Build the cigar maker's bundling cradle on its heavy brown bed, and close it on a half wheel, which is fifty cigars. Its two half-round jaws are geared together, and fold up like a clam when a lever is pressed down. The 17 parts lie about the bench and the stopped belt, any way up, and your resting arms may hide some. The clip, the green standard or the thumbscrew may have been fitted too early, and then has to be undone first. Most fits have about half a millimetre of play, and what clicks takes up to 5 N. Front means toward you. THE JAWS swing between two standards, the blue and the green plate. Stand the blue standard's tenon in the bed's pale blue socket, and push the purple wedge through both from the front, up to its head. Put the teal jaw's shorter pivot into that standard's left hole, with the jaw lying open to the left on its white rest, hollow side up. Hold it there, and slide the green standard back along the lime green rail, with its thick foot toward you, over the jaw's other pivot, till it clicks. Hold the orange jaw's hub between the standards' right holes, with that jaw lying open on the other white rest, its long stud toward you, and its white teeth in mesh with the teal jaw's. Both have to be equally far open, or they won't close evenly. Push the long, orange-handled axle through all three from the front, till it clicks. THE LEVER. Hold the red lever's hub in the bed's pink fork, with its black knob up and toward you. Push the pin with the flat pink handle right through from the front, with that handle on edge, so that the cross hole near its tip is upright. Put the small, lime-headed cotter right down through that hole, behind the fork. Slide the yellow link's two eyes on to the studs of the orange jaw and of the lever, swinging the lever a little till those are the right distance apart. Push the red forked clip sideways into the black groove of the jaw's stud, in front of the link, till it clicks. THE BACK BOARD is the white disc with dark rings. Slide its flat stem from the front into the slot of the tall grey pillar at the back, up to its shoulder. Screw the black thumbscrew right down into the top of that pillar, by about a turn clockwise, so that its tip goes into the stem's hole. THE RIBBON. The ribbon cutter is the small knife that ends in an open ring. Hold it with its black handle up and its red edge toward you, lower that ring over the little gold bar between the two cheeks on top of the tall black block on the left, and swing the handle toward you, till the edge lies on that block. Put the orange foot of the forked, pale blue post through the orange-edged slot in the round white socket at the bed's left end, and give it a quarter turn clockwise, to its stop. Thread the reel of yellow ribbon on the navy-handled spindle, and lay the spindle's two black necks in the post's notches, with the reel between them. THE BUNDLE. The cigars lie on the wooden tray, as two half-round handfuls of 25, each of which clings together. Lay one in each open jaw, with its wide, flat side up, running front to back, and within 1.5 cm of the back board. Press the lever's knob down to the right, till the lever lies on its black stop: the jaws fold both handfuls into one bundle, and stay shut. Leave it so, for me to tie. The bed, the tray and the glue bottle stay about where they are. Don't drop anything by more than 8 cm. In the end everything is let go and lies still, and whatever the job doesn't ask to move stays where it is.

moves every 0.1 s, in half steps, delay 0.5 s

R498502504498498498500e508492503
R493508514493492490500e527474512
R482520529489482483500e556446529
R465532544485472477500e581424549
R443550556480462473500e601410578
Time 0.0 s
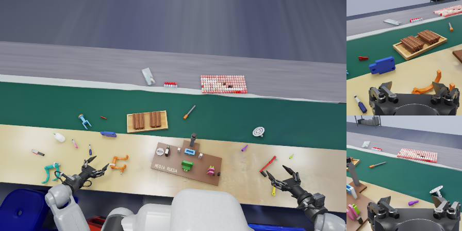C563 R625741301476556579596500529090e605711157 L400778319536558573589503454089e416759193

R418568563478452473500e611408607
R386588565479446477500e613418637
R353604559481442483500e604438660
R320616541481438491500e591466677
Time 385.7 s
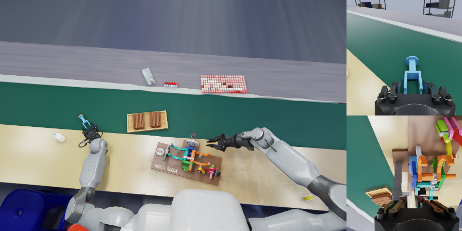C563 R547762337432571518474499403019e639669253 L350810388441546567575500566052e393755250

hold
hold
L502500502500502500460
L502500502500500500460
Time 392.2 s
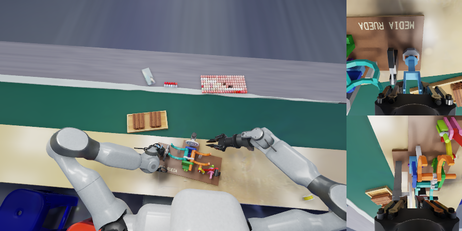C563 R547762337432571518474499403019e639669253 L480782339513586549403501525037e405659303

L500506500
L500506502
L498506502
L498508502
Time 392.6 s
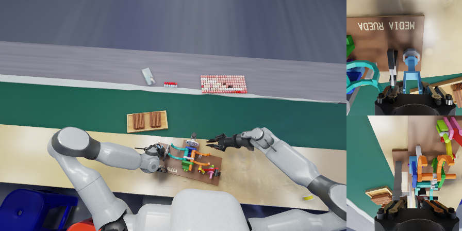C563 R547762337432571518474499403019e639669253 L480783339513586549403501525037e406660303

L498512500
L500512500
L500510500
L498508500
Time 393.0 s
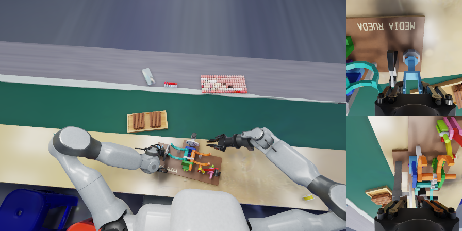C563 R547762337432571518474499403019e639669253 L480784339513586549403501525037e406661304

L498506500
L498506500
L498504500
hold
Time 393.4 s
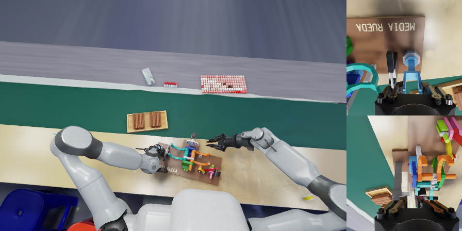C563 R547762337432571518474499403019e639669253 L480786339513586549403501525037e407662305

hold
hold
hold
hold
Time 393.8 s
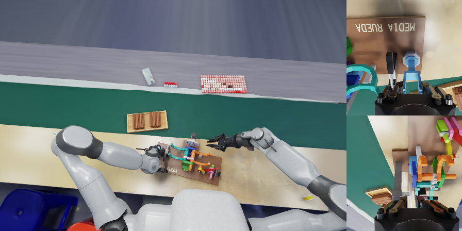C563 R547762337432571518474499403019e639669253 L480787339513586549403501525037e407662305

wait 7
L498502500500506498490
L498500500500512498490
L500500498500520498490
L500500498500526500490
L500500498498532500490
L500500498498536500490
L500500498500536500490
L498502498500536500490
L498502498500536500490
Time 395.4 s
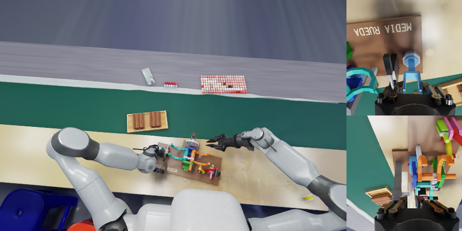C563 R547762337432571518474499403019e639669253 L480787339519586547407501535037e404661302

L498500498498536500490
L498500498498536500490
L498500500500538500490
L498502498500538500490
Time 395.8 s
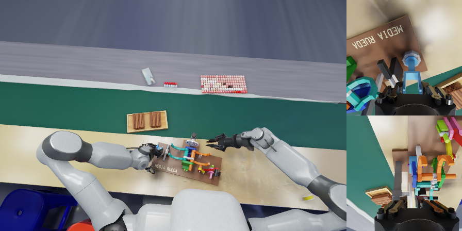C563 R547762337432571518474499403019e639669253 L480787339531586541419501559037e400657297

L498502500500536500490
L498500500498536500490
L498500500498536500490
L498500500500536500490
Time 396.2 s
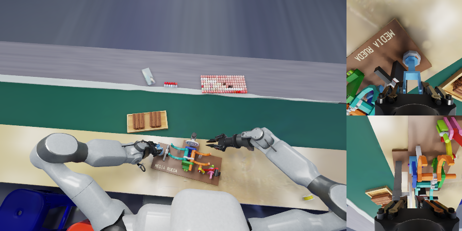C563 R547762337432571518474499403019e639669253 L481787339540586532436501576037e399654294

L498502498500538500490
L498502500500538500490
L498502500500536500490
L498502500500536500490
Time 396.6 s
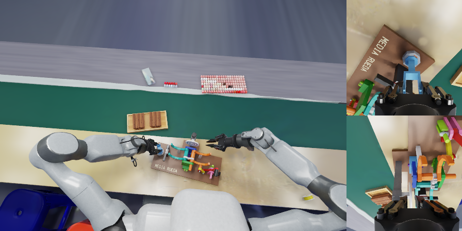C563 R547762337432571518474499403019e639669253 L481787339548586518462501593037e400652294

L498500500500538502490
L498500500500538502490
L498502500500538500490
L498502502500530500490
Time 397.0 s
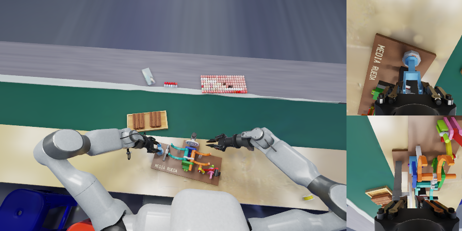C563 R547762337432571518474499403019e639669253 L481787338551586506486501599037e403651296

L498502502500522500490
L498500502500510500490
hold
hold
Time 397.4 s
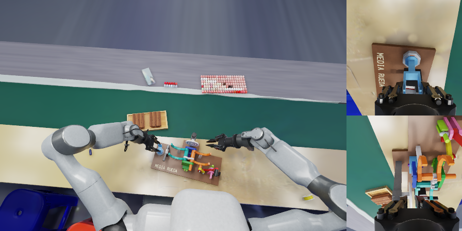C563 R547762337432571518474499403019e639669253 L481787338550586491517501599037e409652301

hold
L500500500500500502516
L500500500500500502516
L500500500500500500514
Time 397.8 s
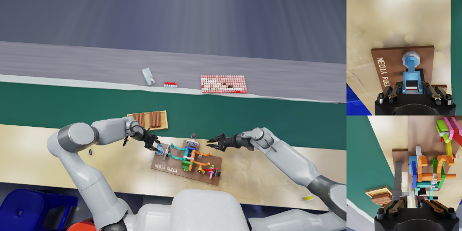C563 R547762337432571518474499403019e639669253 L481787338549586484529501596037e411653303

L502500498500500500505
hold
hold
hold
hold
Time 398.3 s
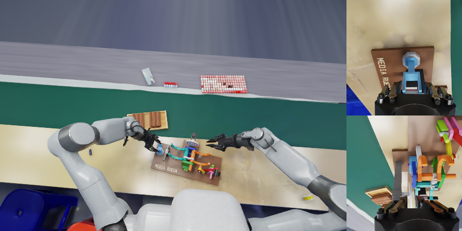C563 R547762337432571518474499403019e639669253 L480787338548586484529501596049e412653303

hold
hold
hold
R496498504500504504500e504508494
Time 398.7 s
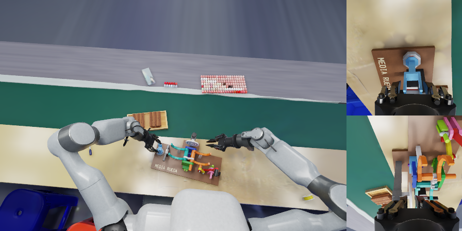C563 R547762337432571518474499403019e640670252 L481787338548586484529501596051e412653303

R489492517501516514500e513530483
R486486531498532528500e522558467
R499482542494546538500e529582446
R533484554491562545500e529596420
R584494557485576545500e523598392
R643512547479588541500e514590365
R700532522474596536500e498570342
R743554479472598528500e481542327
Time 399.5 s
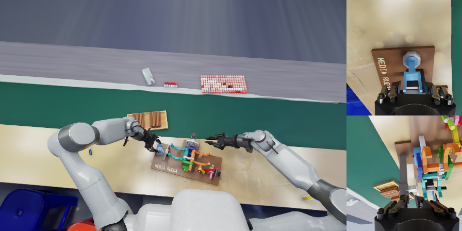C563 R545760342427562529459495409019e642677247 L481787338548586484529501596051e412653303

R770568433467596518500e465510324
R774568389465592510500e452480333
R756552358464582502500e441456349
R721536342466570496500e438440376
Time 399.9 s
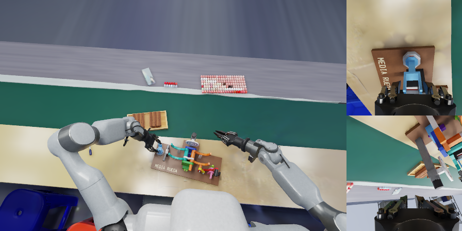C563 R559758354434547558427474437019e646692231 L481787338548586484529501596051e412653303

R679516351474556494500e442436403
R627504376480540493500e452444431
R575500419486524495500e469464460
R526498466494510498500e487484485
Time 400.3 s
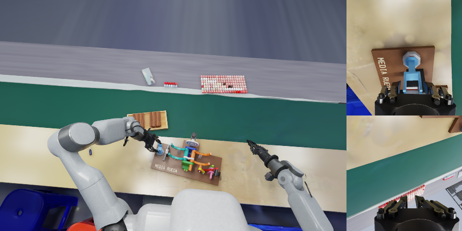C563 R609769345474556579411455503019e641696199 L481787338548586484529501596051e412653303

R503498492
hold
hold
hold
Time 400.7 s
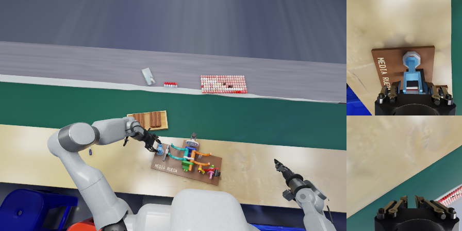C563 R647774315509572569420463548019e630685178 L481787338548586484529501596051e412653303

R523512489496508500500e502490506
R587542455484530497500e509470521
R660576400468556494500e519448541
R693592346457572491500e524436559
R685586312451574487500e524438569
R641568315453564489500e522452565
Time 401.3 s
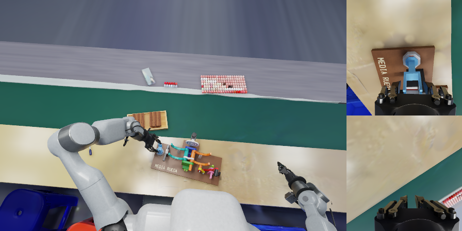C563 R650774313511573567422465551019e628682178 L481787338548586484529501596051e412653303

R580540373470542494500e517472547
R529518446486516499500e507488522
R505506490
hold
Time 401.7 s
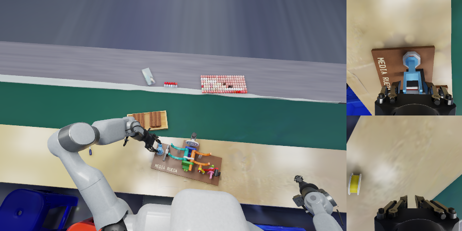C563 R681787290538584539450483585019e631674184 L481787338548586484529501596051e412653303

hold
hold
hold
hold
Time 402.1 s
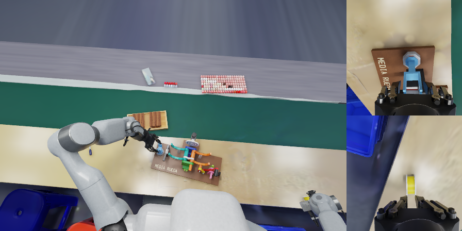C563 R696794268548587513473501596019e634668192 L481787338548586484529501596051e412653303

R508514503502500500521
R514528505502500500521
R514534503500500500515
R508520503
R508516502
R510516501
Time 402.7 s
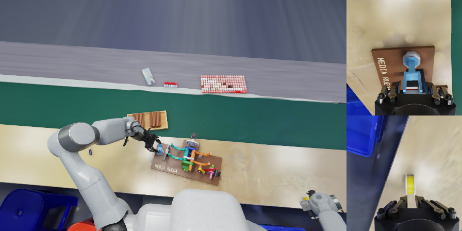C563 R697795269548587513473501596022e634669193 L481787338548586484529501596051e412653303

R510516501
R506514502
R506512502
R504510500
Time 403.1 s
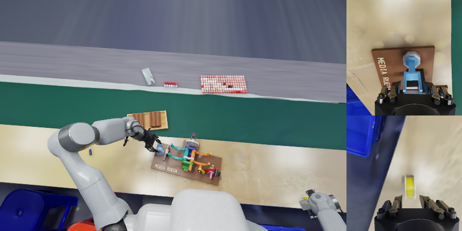C563 R699799270548587513473500596039e636671195 L481787338548586484529501596051e412653303

R506508500
R506508500
R506510500
R504506500
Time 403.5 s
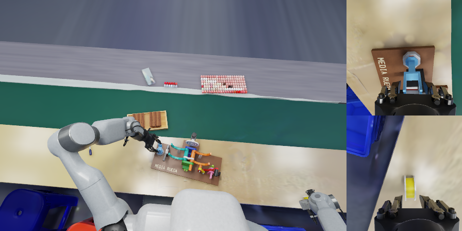C563 R700802270548587513473500596039e637672197 L481787338548586484529501596051e412653303

hold
hold
hold
R502500500500498498461
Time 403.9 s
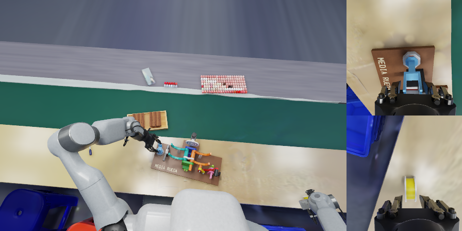C563 R701803271548587513473500596039e638673198 L481787338548586484529501596051e412653303

R500500500500498500461
R500502498500500500472
R500502498500500500477
R498502498500500500477
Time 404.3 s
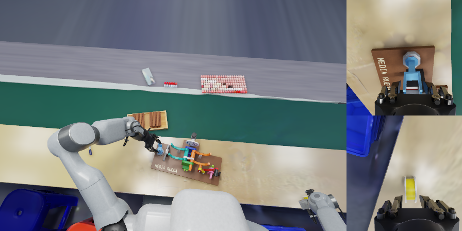C563 R701804271548587513473500596039e638673198 L481787338548586484529501596051e412653303

R498500500500500500477
hold
hold
hold
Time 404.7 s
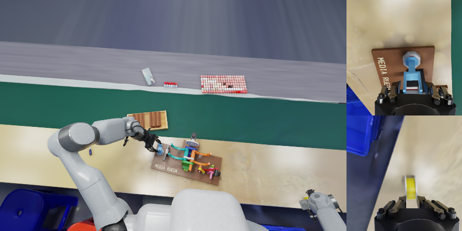C563 R702804271548587514473500596024e638673198 L481787338548586484529501596051e412653303

hold
L498492502500496500500e496494494
L492470504504488500500e488474475
L484444507508476498500e477448449
L476426501508466498500e469434426
L473420492508460498500e464430410
L477422481508460498500e464436402
L480434471506464498500e466450406
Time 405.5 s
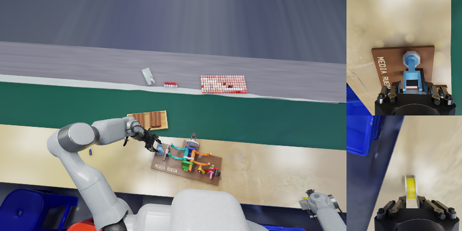C563 R702804271548587514473500596024e638673198 L481786338548586486527501596051e411651301

L486450471504472496500e473464422
L493470476502484498500e483480449
L495488486500494500500e493492478
L500498496
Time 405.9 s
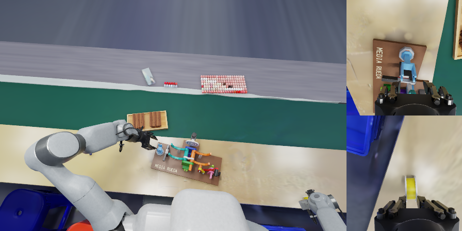C563 R702804271548587514473500596024e638673198 L477773340551586502506495600051e406640290

L498502500
hold
hold
hold
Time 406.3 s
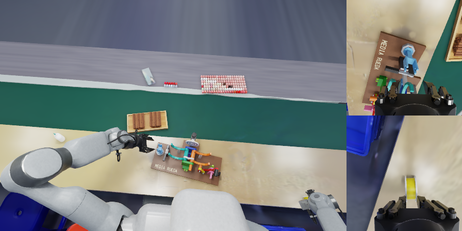C563 R702804271548587514473500596024e638673198 L473762336550585515485491599051e401633274

L487500515502492498500e492504495
L449496553504468494500e475512482
L392496597505438488500e456522467
L325506621507412486500e439534454
L260528611505392486500e428548444
L216558570499382488500e426560438
L196592509489382491500e428572438
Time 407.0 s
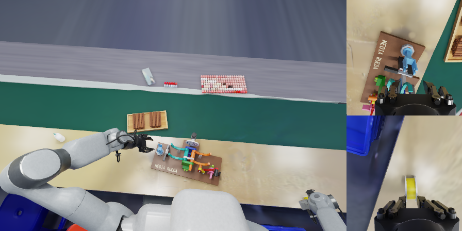C563 R702804271548587514473500596024e638673198 L471762338551584519479491597051e399634272

L212622448481388491500e434578444
L251636399478400493500e445578451
L310634373476418493500e457570461
L373610384478440495500e470556472
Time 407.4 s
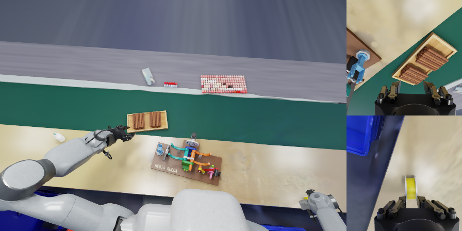C563 R702804271548587514473500596024e638673198 L433765359535578552423493563051e387641263

L431568422484466497500e483536485
L474524472494488498500e494514494
L492502498
hold
